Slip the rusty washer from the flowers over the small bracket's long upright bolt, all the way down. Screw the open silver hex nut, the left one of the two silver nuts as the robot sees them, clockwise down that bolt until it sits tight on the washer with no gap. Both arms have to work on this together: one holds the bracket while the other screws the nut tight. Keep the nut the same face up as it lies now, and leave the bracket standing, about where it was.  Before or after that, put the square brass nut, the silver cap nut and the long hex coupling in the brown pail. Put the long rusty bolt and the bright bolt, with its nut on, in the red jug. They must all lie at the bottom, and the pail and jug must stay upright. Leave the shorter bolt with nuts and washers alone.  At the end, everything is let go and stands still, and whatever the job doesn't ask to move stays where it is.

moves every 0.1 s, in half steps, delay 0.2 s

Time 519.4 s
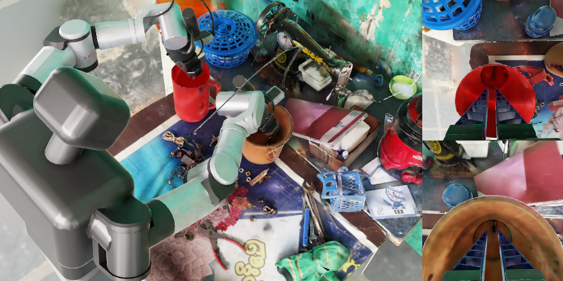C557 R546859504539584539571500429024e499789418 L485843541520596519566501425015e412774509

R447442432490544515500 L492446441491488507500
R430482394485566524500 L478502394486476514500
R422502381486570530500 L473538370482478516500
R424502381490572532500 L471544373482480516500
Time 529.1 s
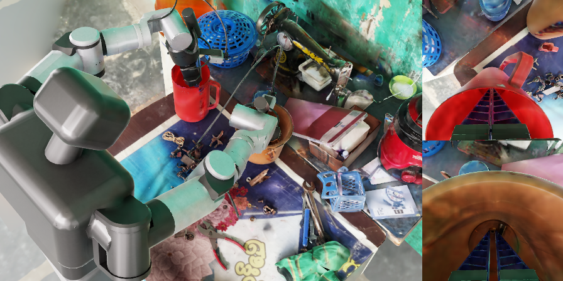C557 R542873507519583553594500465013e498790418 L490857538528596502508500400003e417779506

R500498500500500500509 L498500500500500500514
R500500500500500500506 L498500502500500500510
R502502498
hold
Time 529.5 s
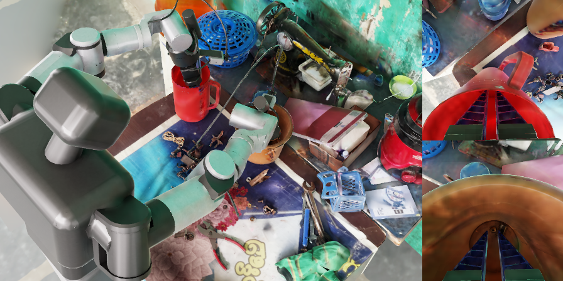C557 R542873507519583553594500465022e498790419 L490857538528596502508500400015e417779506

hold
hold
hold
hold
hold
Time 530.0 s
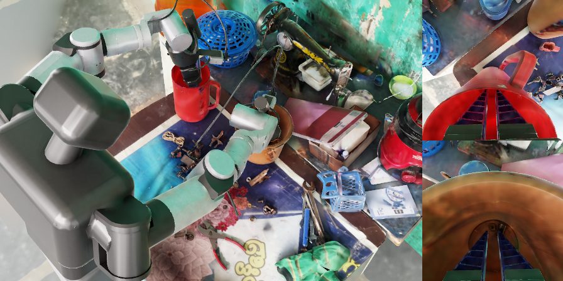C557 R543873507519583553594500465022e498790419 L490857538528596502509500400016e417779506

hold
hold
hold
hold
hold
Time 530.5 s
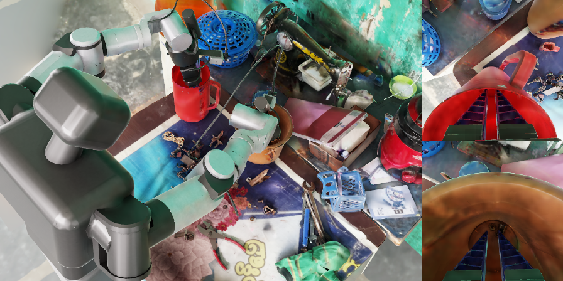C557 R543873507519583553594500465022e499790418 L490857538528596502509500400016e417778506

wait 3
R502470498 L494470501
R502438498 L490440503
R503410496 L489406506
R500396498 L488392502
R500388486496508499500 L489398481502486500500
R494394472492520503500 L488412455500470502500
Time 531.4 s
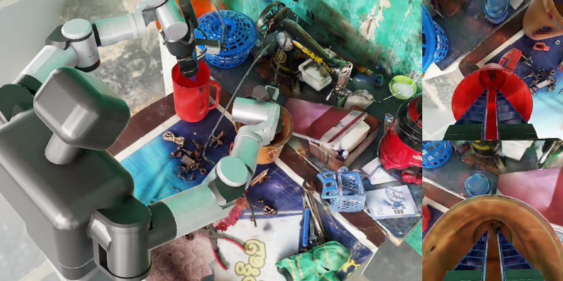C557 R543859506519583552593501464022e507786412 L487844539527596502510499400016e413773509

R477432434483546508500 L494456420501460504500
R481476448487538508500 L499490434501466504500
R471494435483544508500 L494512408499460506500e508516497
R469494403476572519500 L491524386499444506506e517524492
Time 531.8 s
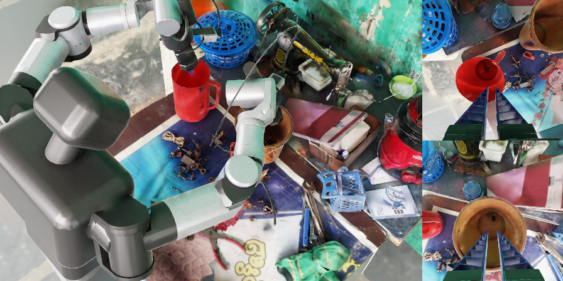C557 R541842497526588541583502444022e513777408 L485830529525597508535499406016e408766512

R463490400477578525500 L499536355499450504506
R468506411484582528500e498510500 L494550362499460504500
R472522425488582532500e499518496 L493558370499470504500
R476546439493582535500 L490564378499476504500
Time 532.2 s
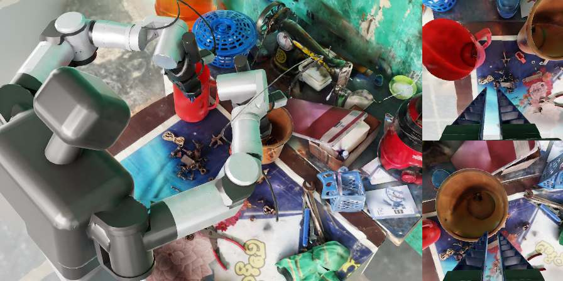C557 R534841479525596513543501410022e513775408 L484835506517597515568499427021e412770510

R483554450496584535500 L492568378498478502500
R487570463510584533500 L490568380498478502500
R493578475522584529500 L490568380499480504500e554528451
R496590484533584522500 L493568382499480504500e555526444
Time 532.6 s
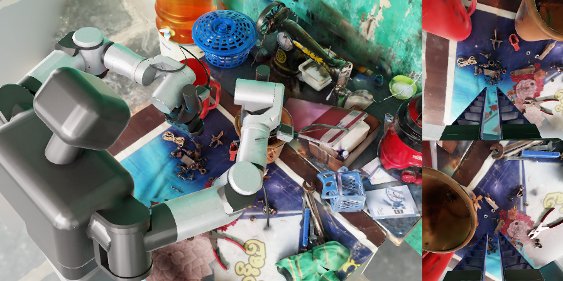C557 R529850468504600502482503402022e514782404 L483848480512598517582499443021e421778503

R497594494540586515500 L495566384500478502500
R493578491530562512500 L493566382498478502505
R491554493516540512500 L491568384498478502505
R498524498507522505500 L493552412500482502500
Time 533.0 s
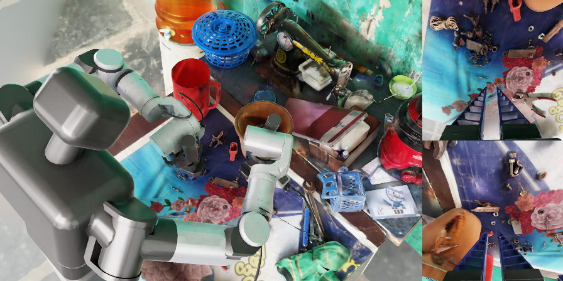C557 R529867466498596527427517434022e516797383 L482862455508598517591499459023e431786491

R497510496 L494538436498488502500e526506452
L499520474500494500500e516492480
L502504498
hold
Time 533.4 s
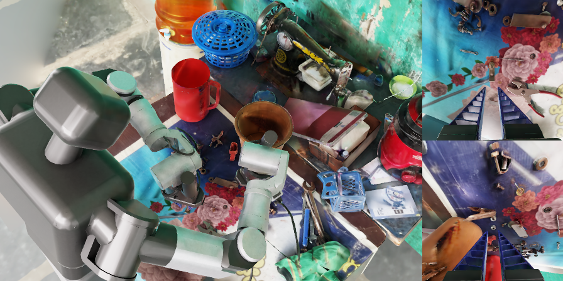C557 R529872466498595532418517445022e515803377 L481871438505599516596500471026e437791479

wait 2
R500514502 L500514502
R499526506 L501528504
R497542506 L499542504
R497548508 L499548504
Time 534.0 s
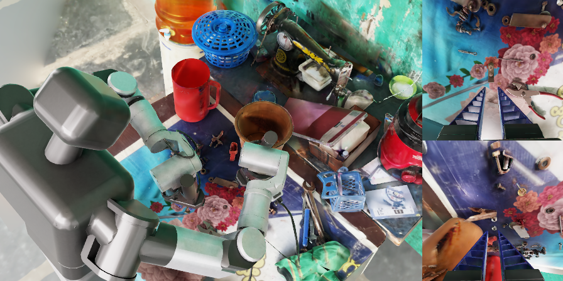C557 R529874467499595532418517446022e514803378 L481873438506598517596499470026e438791478

R497538504 L496538503
R498526502 L498526500
R500516502 L500516500
R498512500 L500510500
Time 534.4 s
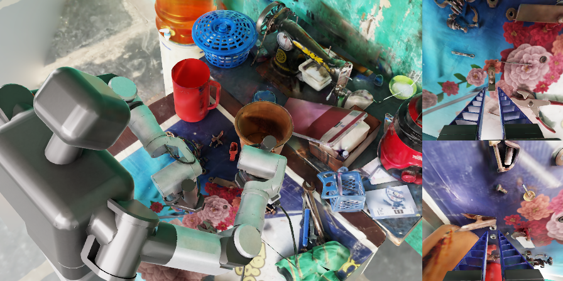C557 R528881468498595532418517446022e512806381 L481881439506598517596500471026e437795478

R498506500 L500506498e505494495
L500504498e506492497
R500502500500498500485 L500500500502502500481
R500502500500498500485 L500500498500500502481
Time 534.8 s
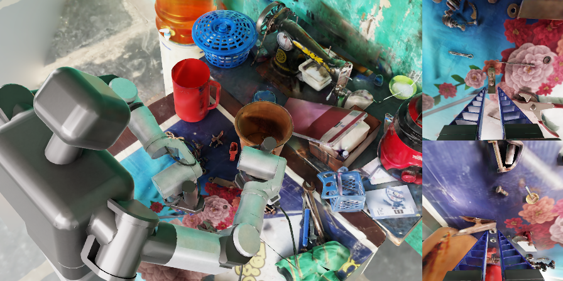C557 R528883469498595532418517446022e511806381 L481883439505598516596500470026e437795477

R498500500500500502493 L500500498500500502491
R498500500500500500494 L500500498500500500494
R500500500500500500494 L500500498500500500494
L500500498500500500494
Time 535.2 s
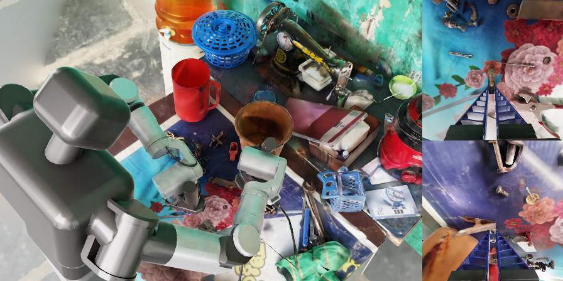C557 R528883469498595532418517446014e511806382 L481883439505598517596500470014e437794477

hold
hold
hold
hold
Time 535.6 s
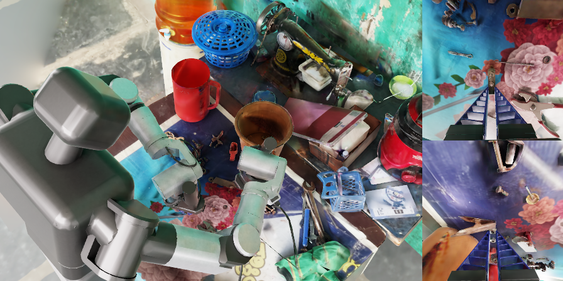C557 R528883469498595532418517445014e512806381 L481883439505598517595500470014e437794477

R499480496 L498500502500518500490
R501462494 L494500503500536500490
R499422492493474495490 L493500507500548500490
R492392489485450492490 L493498507500558500490
R494368497474430489490 L493498509500560500490
R491368491464418489490 L493498509500560500490
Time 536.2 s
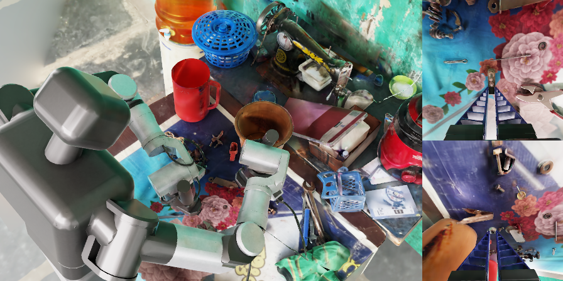C557 R527873466495596527426515434014e514800383 L480883439509598514583500444014e436793480

R499374508471418480490 L495500509500560500490
R504390516479420475490 L495500509500560498490e483498526
R512422533490418469490 L495498511500560498490e481500527
R523444551500418468490 L495500509498560500490
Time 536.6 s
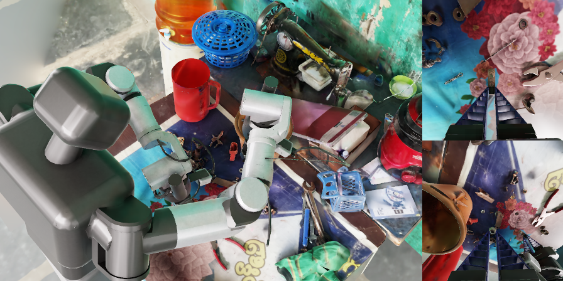C557 R525847465498600503479502402014e516782400 L479883441515598509548500413014e435790485

R531478571506420469490 L497500510500560500490
R540496590512418470490e480476531 L500498512502558500490
R545518599514420472490e478492529 L499498510500544500490
R552526608519420473490 L501498508500530500490e489500511
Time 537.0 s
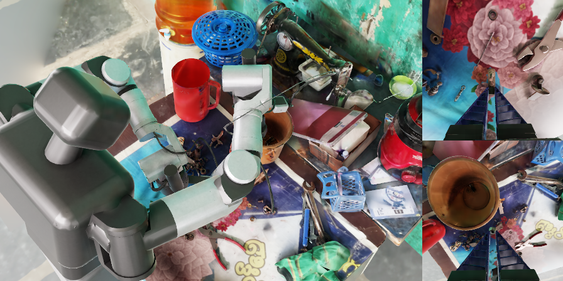C557 R531838478518598509541501409014e511773411 L478883443517598501504500400014e432788489

R539526582516440484490 L501500506500514500490e493506507
R533518554511462491490
R516510526505482495490 L503498504500500498514
R505500507 L502498502500500500512
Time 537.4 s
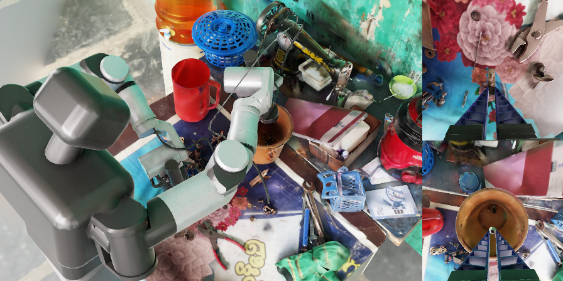C557 R539843497522592532582500442014e507774416 L478883443517599498485500401014e431787491

L500500500500500500508
hold
hold
hold
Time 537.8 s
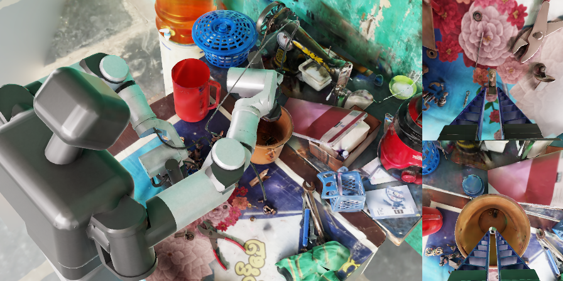C557 R540843499522591534584500446014e506774417 L478883444517598498485500401025e430787491

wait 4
R503524504504500497490 L502500500498500488500
R507550509508500497490 L502500500497500476500
R502582502 L494502501494500467500
R498596500 L494500497493502461500
R497598496 L487502496493502461500
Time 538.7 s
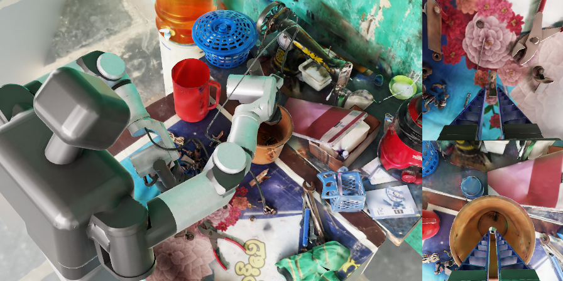C557 R542850501524590538584501446014e505778417 L480883444531595497486501401025e426789495

R501592494 L489502493491502461500
R503564494 L489504495491500461500
R501540494 L490504497493500461500e396570508
R504514499 L488508498493500461500e388572494
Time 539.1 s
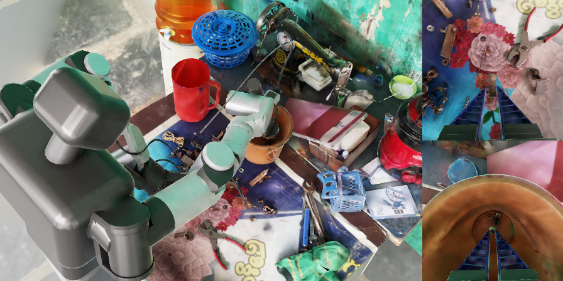C557 R541868501523590538585500447014e498785421 L481881444560580491485501401025e411798501

L490510501491498461500
R501496504 L490512503493498461500
R499498504 L493512505495498460500
R497498504 L493516507494498472500
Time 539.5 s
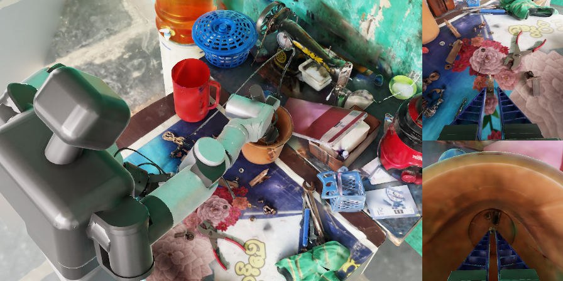C557 R542872500524590537584500446014e493786424 L481881442582555487484500401025e390811500

L493516511498498482500
L497510508501498492500e471516480
L498508502e487508490
R500500500498500500514 L502500502500498500474
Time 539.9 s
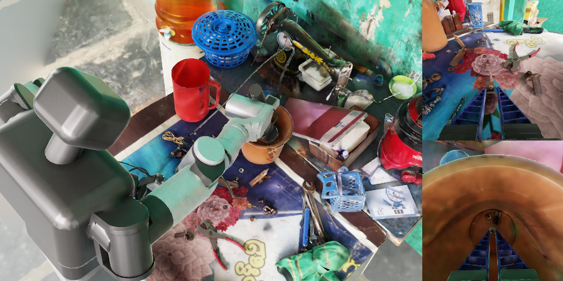C557 R541872500524590538584500446014e493785425 L480882443591538486484500401025e377818494

R500500500498500500509 L500500502500500500474
R500500500498500500506 L500500502500500500486
L501500504500500500486
L501500504500500500486
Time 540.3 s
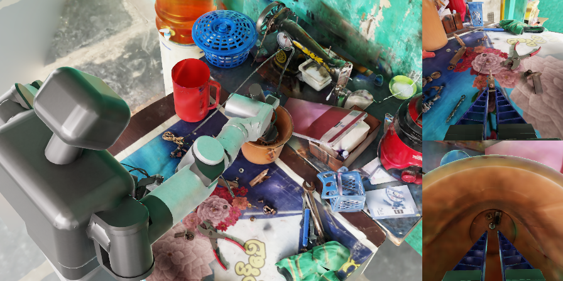C557 R541872500524590538584500446023e492785425 L480883443592538486485500401015e376819493

hold
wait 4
R500468500
R500434500
R503398506e594480433
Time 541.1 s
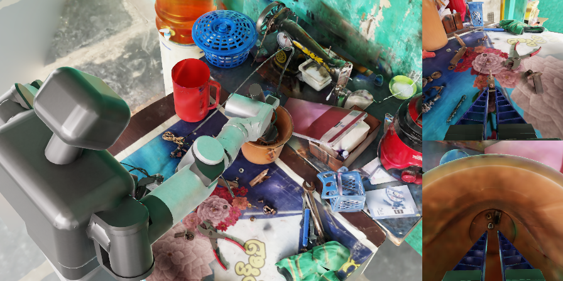C557 R541871500523590536584500446023e494784424 L480883443592538486485500401015e376819493

R494384499e574466446
R474388483502502500500
R459402461500512502500
R435454422491524507500
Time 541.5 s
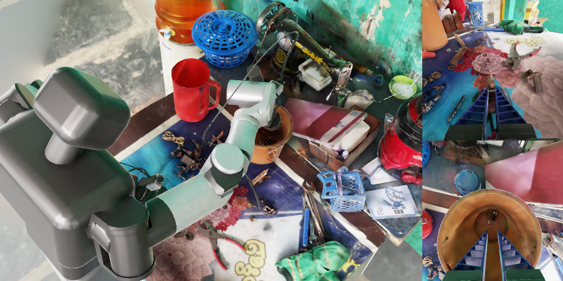C557 R541851499524590535583500444023e506779415 L480883443592538486485500401015e376819493

R416488400487536510500
R418528386486548514500
R427548387486556518500
R441574389487562524500
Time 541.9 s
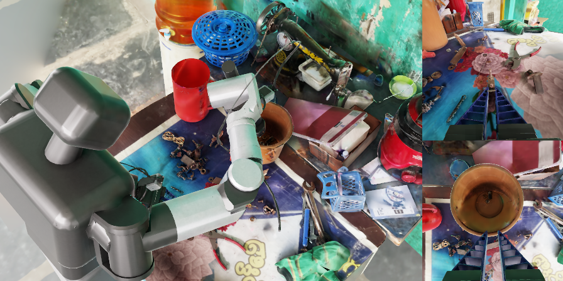C557 R528843481526594523566500425023e515778404 L480883443592538486485500401015e376819493

R450588398489568528500
R456598397492572529500
R457600401494570531500
R468578424499554524500
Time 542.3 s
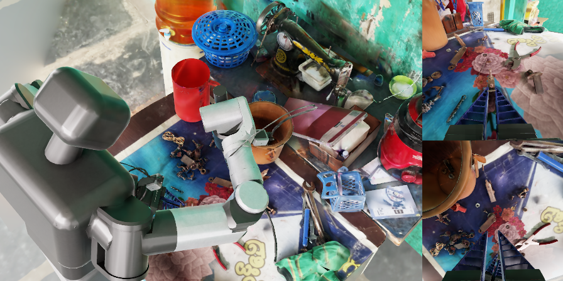C557 R516858459516599504521501402023e518787394 L480883443592538486485500401015e376819493

R477554447500538516500
R487524478501518508500
R495508493
Re504492497
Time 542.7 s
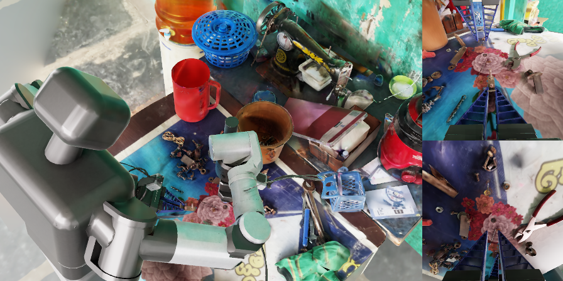C557 R510873444501600499486499401023e518796381 L480883443592538486485500401015e376819493

Re504492497
hold
hold
hold
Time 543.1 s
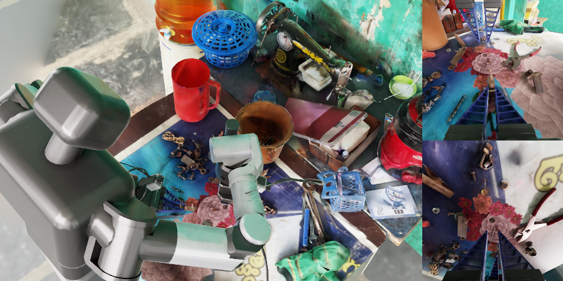C557 R510873444501600500485500401023e518796380 L480883443592538486485500401015e376819493

R500514500500500500505
R500528500500500500505
R498542498
R498548498
R497538496
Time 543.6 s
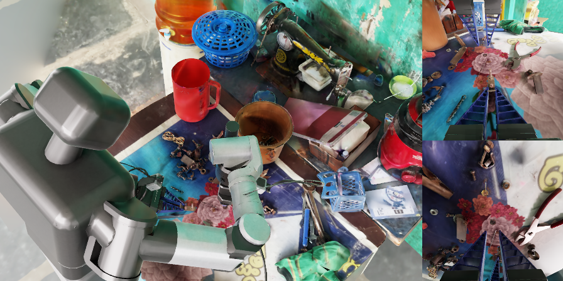C557 R510877445501600500485500401027e517797381 L480883443592538486485500401015e376819493

R499526496
R500516498
R500512498
R500508498
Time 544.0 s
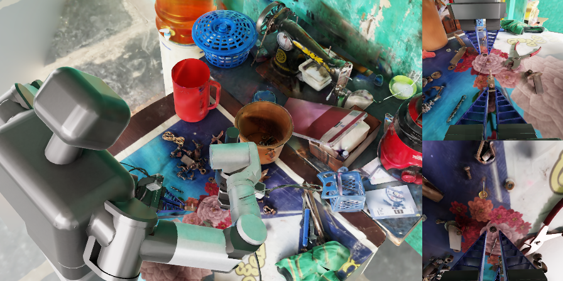C557 R510883444501600500485500401027e516800381 L480883443592538486485500401015e376819493

R500504498
R498504498500500502482
R498504498500500502482
R500504498500500500490
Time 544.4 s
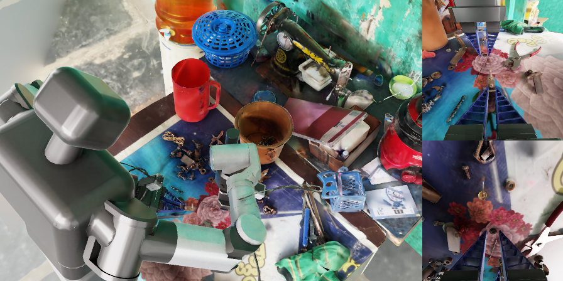C557 R510884444501600500485500401023e515800381 L480883443592538486485500401015e376819493

R500500498
hold
hold
R499500496500500500504
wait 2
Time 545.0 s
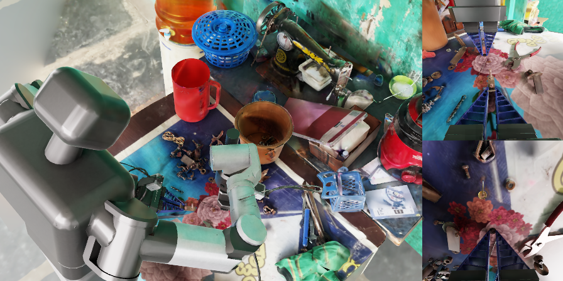C557 R510884444500600500485500401014e516800381 L480883443592538486485500401015e376819493

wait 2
R500482500
R500464500
R478448505
R452440504
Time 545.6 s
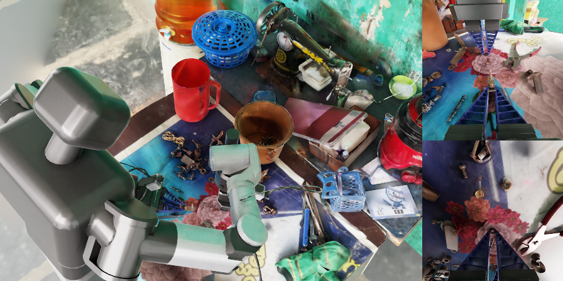C557 R510882443500600499485500401014e516799380 L480883443592538486485500401015e376819493

R426444502502494500500
R415448501502494500500
R411460502
R415468501502494500500
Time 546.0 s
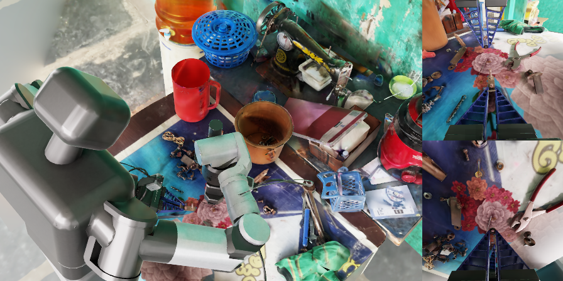C557 R499871443501600500485500401014e517797381 L480883443592538486485500401015e376819493

R451494498e502488518
R484516500e505486507
R502520500
R500514502
